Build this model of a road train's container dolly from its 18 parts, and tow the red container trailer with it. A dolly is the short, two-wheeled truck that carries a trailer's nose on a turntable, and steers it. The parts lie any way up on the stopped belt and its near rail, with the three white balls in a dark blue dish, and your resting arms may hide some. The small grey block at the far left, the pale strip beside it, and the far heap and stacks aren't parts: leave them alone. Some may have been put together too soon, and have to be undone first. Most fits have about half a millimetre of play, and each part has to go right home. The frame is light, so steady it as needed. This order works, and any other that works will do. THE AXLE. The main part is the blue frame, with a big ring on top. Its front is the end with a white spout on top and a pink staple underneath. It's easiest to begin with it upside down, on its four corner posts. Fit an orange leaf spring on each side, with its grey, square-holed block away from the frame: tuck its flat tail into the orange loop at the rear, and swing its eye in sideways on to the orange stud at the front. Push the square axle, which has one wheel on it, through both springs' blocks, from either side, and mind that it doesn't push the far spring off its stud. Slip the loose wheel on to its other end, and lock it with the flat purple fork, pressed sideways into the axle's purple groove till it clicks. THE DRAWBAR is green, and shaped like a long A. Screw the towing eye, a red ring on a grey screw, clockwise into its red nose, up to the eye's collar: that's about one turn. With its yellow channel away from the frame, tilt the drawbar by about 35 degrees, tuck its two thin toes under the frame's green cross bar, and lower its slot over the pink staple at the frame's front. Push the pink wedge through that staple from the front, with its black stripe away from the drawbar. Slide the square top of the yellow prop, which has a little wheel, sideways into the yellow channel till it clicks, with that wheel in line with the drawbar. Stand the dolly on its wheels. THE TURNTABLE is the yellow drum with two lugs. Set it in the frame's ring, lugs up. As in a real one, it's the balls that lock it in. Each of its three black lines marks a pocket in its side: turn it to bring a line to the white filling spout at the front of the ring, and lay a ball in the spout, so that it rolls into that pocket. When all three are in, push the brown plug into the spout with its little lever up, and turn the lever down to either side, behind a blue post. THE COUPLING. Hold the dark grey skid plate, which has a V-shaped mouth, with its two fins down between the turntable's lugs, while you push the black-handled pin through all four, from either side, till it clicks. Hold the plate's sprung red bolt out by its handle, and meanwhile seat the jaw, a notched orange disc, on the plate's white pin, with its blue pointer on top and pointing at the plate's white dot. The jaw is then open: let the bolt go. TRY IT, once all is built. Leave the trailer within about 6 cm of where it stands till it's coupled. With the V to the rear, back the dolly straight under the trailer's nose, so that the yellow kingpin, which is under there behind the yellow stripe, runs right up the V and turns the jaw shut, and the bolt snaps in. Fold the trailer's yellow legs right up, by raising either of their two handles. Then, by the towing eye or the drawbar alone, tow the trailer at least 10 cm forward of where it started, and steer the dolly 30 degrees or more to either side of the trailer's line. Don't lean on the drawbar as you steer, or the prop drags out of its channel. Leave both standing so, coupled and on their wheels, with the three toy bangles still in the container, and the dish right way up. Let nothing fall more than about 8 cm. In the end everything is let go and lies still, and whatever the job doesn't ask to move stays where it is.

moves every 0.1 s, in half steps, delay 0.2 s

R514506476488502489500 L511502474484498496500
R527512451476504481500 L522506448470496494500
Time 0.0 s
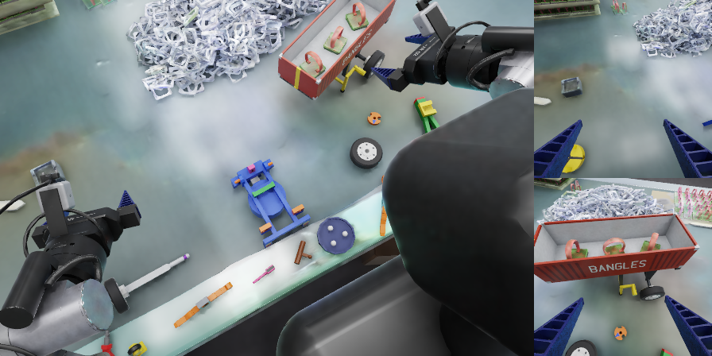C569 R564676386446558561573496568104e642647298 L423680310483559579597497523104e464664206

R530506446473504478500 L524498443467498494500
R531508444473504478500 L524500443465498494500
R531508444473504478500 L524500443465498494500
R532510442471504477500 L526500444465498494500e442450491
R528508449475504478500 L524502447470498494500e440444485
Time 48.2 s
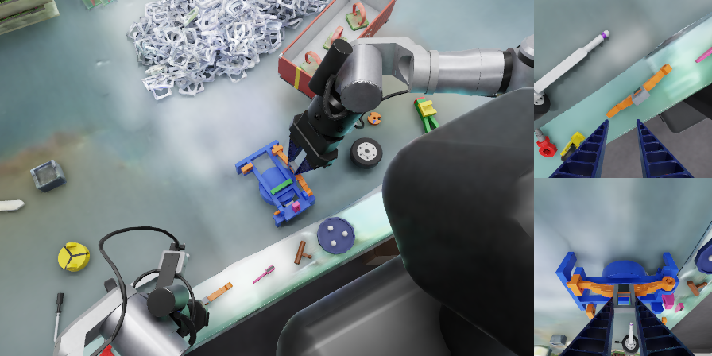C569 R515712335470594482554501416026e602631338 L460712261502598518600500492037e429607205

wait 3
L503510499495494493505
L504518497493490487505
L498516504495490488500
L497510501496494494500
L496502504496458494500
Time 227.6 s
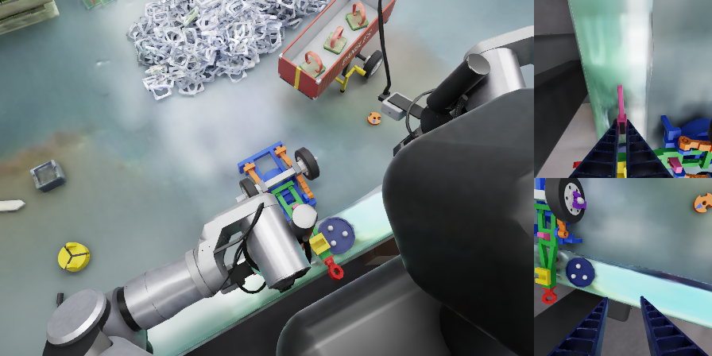C569 R565697326473596496576523561042e636592328 L504714285499600502461498592011e446644250

R467518445480516503500 L512486515500528500491e498462544
R473518452483514503500 L504490518501524503491
R488508478479546496500 L510492516501526503491
R499502497472584488500 L518490518500534500491
R500500504471596486500e520512488 L519492521500538500491
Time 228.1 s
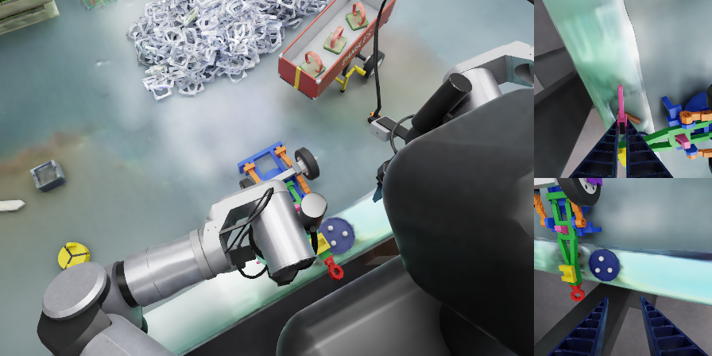C569 R559700314471595486587533537042e633597331 L508711288499600502484498599011e447638258

R498500504471596486500e521514486 L518496522500536500491e514474539
R501502503471596487500 L519498521500536500491e515474537
R500500504471596487500 L518498522499538502491
R501500503471596486500 L520500522499538502491
R497500501473594486500 L520500523500536500491
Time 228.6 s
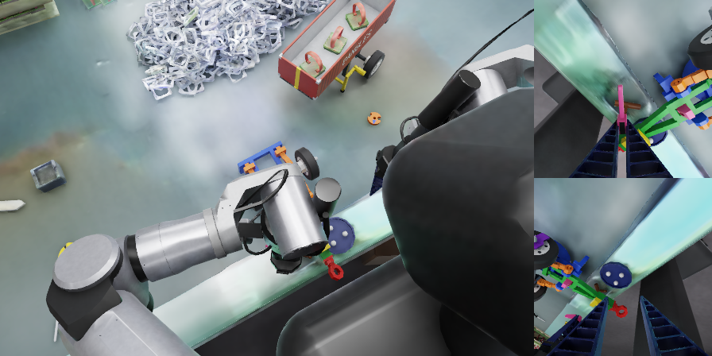C569 R559700315471595486581517444042e637599328 L513710292500600501520499598011e451634266

R498498499472594488500 L519500521500536500491
R498498499471594487500 L519500521500536500491
R500500500471594487500 L519500521500536500491
R499500502471594487500 L518502522500536500491
R498498499471594487500e512516490 L519504521500538500491
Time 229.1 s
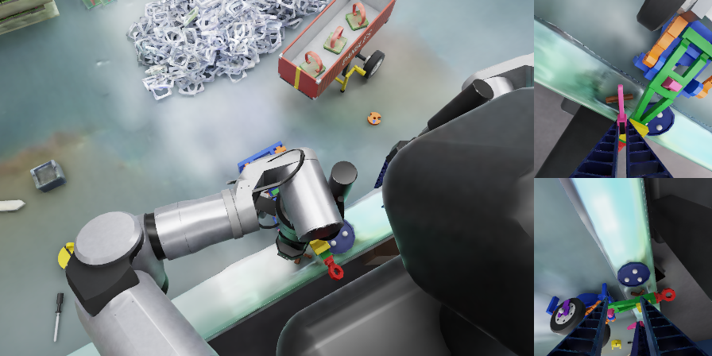C569 R558701315471595486504487401042e639599326 L518710297500600501553499585011e456632272

R498498499471594486500e511520492 L517504520500536500491
R481510475474560494500 L514506516500534500491
R464520452478526500500 L512508515500532500491
R470518458484512501500 L508506511500522500491
R474516458484512501500 L506506510500520500491
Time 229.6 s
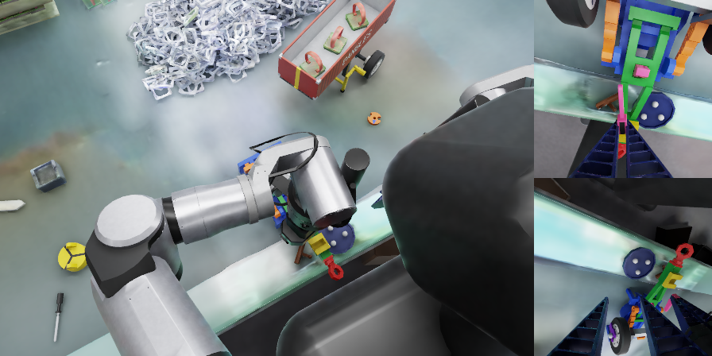C569 R555702311469593481442466426042e640605326 L522711301501600500578499562010e461630277

R471518447480516499500 L507510508500526500491
R475516452482512500500 L505508507500524500491
R475516452483510498500e493562492 L502504505500510500491
R473516448481514497500e494574486
R471510452482512500500
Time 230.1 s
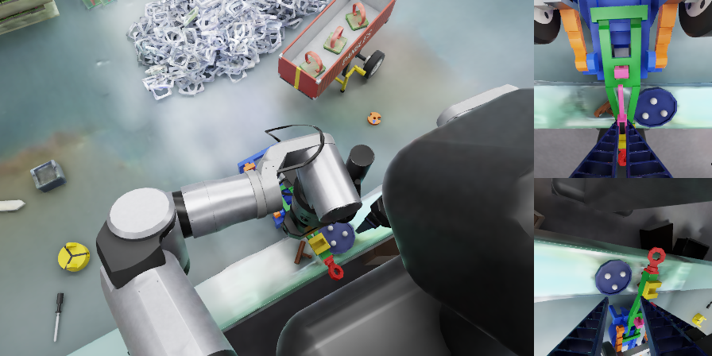C569 R549707298467590471434456439042e636616328 L523713302501600500588499548010e464630278

R485506477491506500500
R487508482492506498500e500542482
R487510478492506498500e500552473
R484506478491508500500
R488506485494506499500
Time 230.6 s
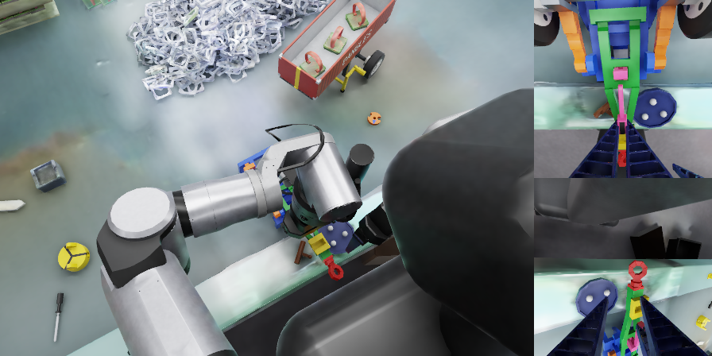C569 R544709289466586463429450450042e634629324 L524713302501600500588499548010e464630279

R490506488496504500500
R491504491496504500500
R493504492e501538471
R491504491496504498500e501540467
R491504491496504500500
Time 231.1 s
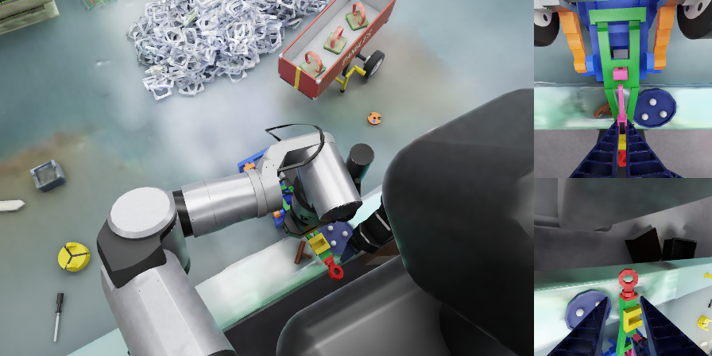C569 R541710285465585460427449454042e634636320 L524713302501600500588499548010e464630279

R493504496497504501500
R496502498e501520480
Re500518482
hold
R498500504
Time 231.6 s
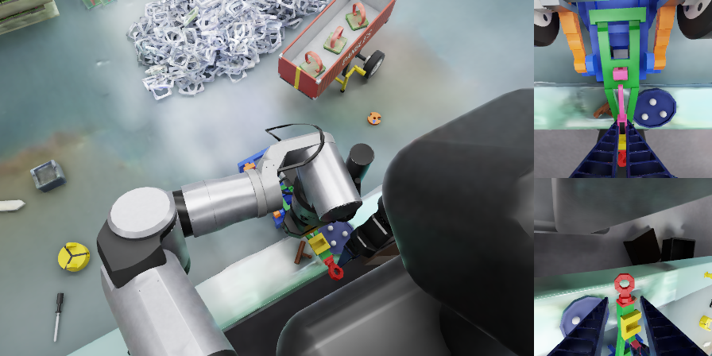C569 R540711284464584459426448458042e634643315 L524713302501600500588499548010e464630279

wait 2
R491514495
R486526488
R490528484e486546461
R494524486498498499500e490546454
R495516493
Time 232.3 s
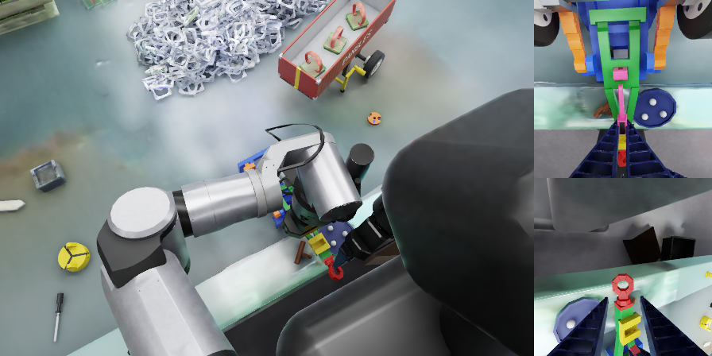C569 R538714282464584459427448456042e633647312 L524713302501600500588499548010e464630279

R495514497
R496512496e493528465
R497512492e494532454
R496510494
R497512496
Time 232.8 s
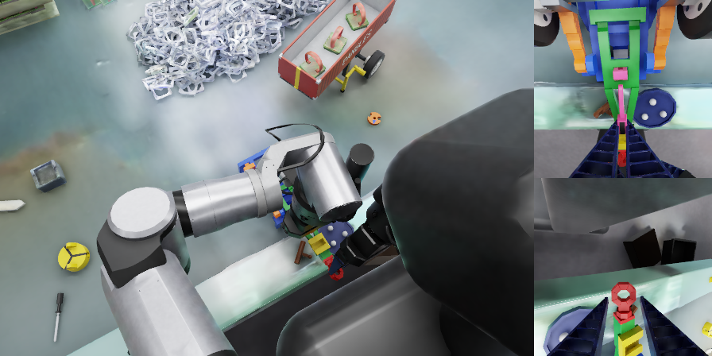C569 R537718280464584459427447456042e631654303 L524713302501600500588499548010e464630279

R496512494e491520469
R499508493e492522462
hold
hold
hold
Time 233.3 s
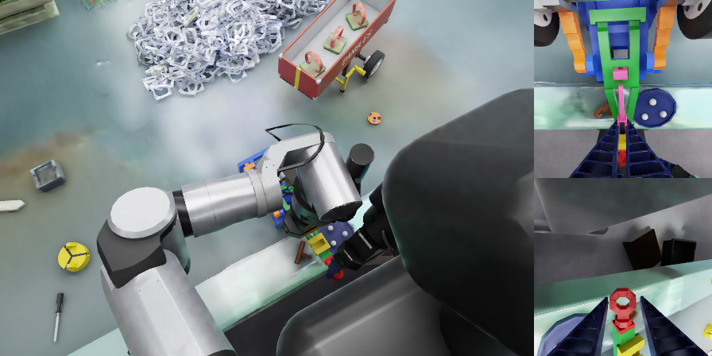C569 R536720279464584459427447457042e630658297 L524713302501600500588499548010e464630279

hold
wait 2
R500500500500500500460
R500500500500500500460
R500500500500500500470
R500500500500500500470
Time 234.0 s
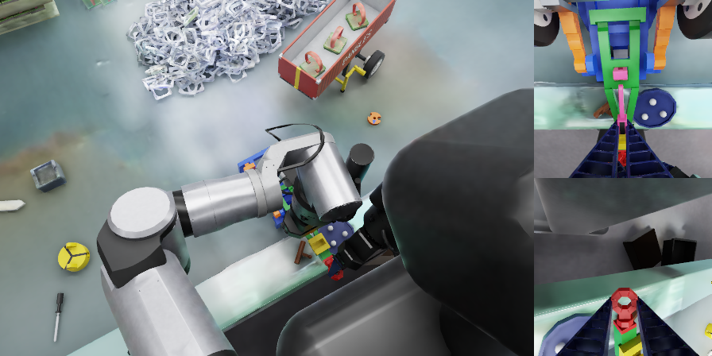C569 R536720280464584459427447457031e630658297 L524713302501600500588499548010e464630279

R500500500500500500470
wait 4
L501504498
L502510496496500500491
L501512494
L500510496
L500506496
L500502500
hold
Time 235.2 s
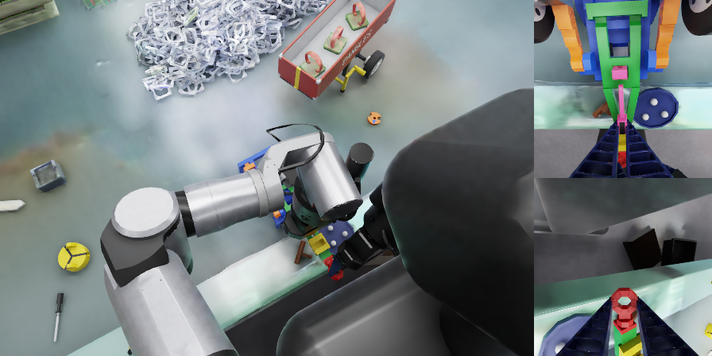C569 R536720280464584459427447457031e630658297 L524715302501600498588500548010e465631279

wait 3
L499506497
L499512497
L499512497498500499491
L500506500
hold
hold
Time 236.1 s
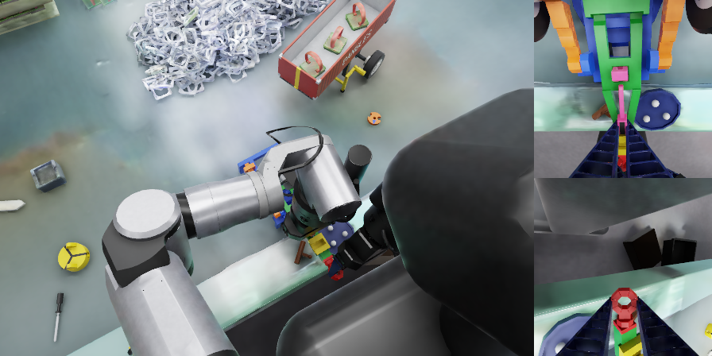C569 R536720280464584459427447457031e630658297 L524716301501600498588500548010e465632278

hold
hold
hold
L500502500497498501491
hold
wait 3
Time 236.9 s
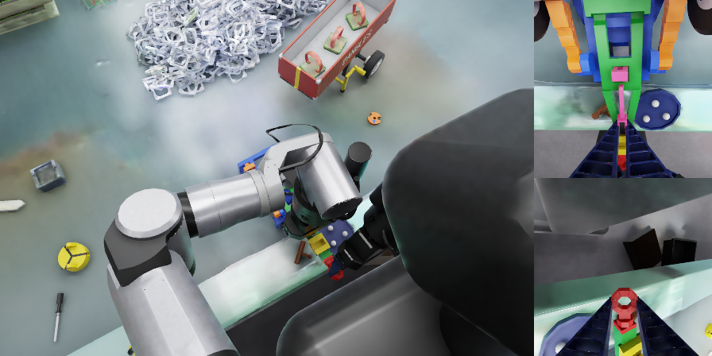C569 R536720280464584459427447457030e630658297 L524716301501600497587501548010e465632279

hold
L498502499498498499491
L498504499
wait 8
L498500499
L498498499
hold
hold
hold
hold
hold
hold
L498500504
L496500507
L495500511
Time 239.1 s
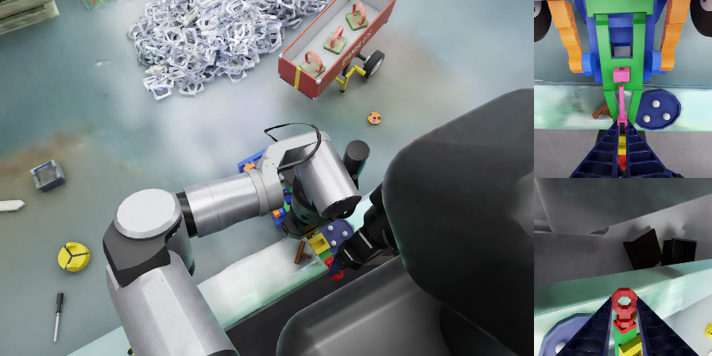C569 R536720280464584459427447457030e630658297 L524716301501600496587501549010e465632278

L494500512
L491500513
L491500513
L491500513
L491500513
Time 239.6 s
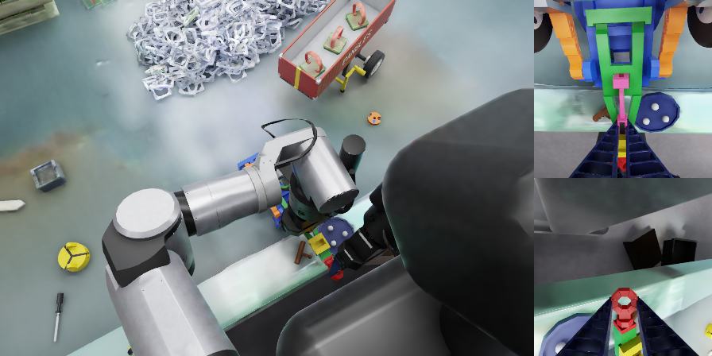C569 R536720280464584459427447457030e630658297 L523716303502600496587501549010e465631279

L491500513
L489502517
L490500515
L491500513
L500500500
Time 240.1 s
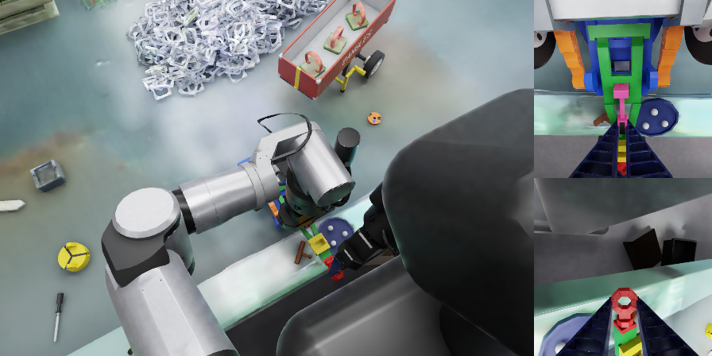C569 R536720280464584459427447457030e630658297 L521716306502600496587501549011e465631279

L500500500
hold
hold
hold
L495500509
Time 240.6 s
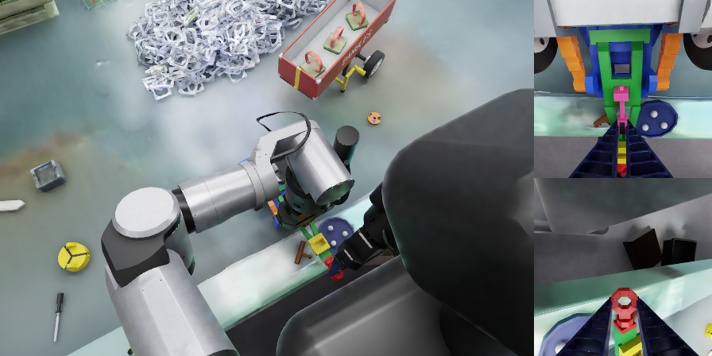C569 R536720280464584459427447457030e630658297 L521716306502600496587501549011e465631279

L491500513
L489500517
L486498522
L486496522504498502491
L485496526507498504491
R503502495 L486496522505498503491
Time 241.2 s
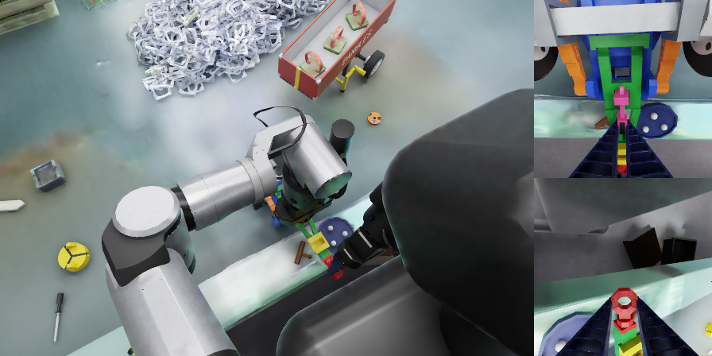C569 R536720280463584460427447457031e630658297 L520716308502600495587501549011e465630279

R503502495 L486498524505498503491
R504502493 L484498528505498503491
R505500491 L484498528505498503491
R506502488 L484498528507498504491
R507502486 L483496529507498504491
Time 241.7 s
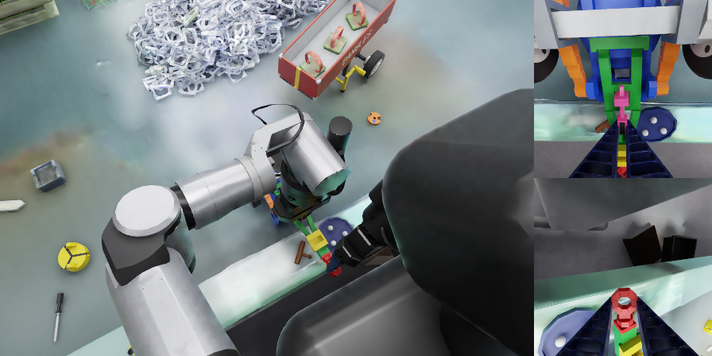C569 R535720282463584461427447457031e630658297 L519716310502600495587501549011e465630279

R507502486 L480496530507498504491
R508502484 L481496529507498504491
R508502484496498496490 L483496525507498504491
R508502484496498496490 L483496525507498504491
R509502482 L486496524507498504491
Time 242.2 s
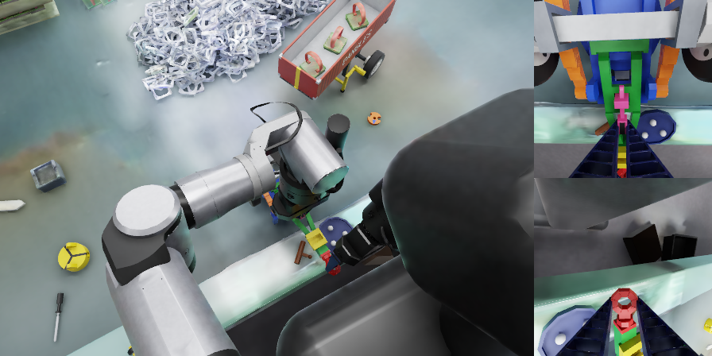C569 R535719282463584461426447457030e630658297 L519717311502600496587500548011e466630279

R509502482 L486496524507498504491
R509502482 L485496521505498503491
R509502482 L485496521505498503491
R509502482 L486496522505498503491
R509502482 L489496517505498503491
R509502482 L491496513505498503491
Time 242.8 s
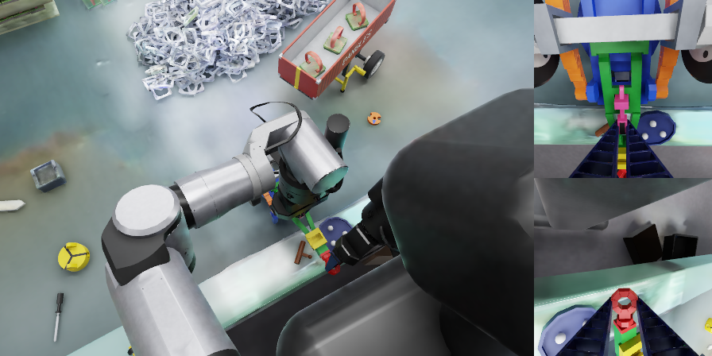C569 R534719282463584461426448457030e629658297 L519717311502600497588500548011e465630279

R509502482 L494496508505498503491
R509502482 L494496508505498503491
R508504484 L493496510
R509504487 L492498512
R509504487 L492498512
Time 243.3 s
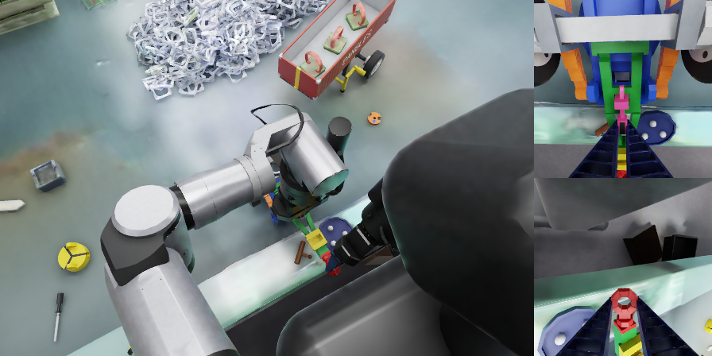C569 R535719282463584461426448457030e629658297 L519717311501600497587500549011e465630279

R509504487 L494498512
R509502487 L494496512
R507502486 L492496512
R509504487 L492498512
R509504487 L494498512
R509504487 L494498512
R509504487 L494498512
R509504487 L495498509
R509504487 L498500504
R509504487 L498500504
R508502488 L497498505
R506502488 L496498507
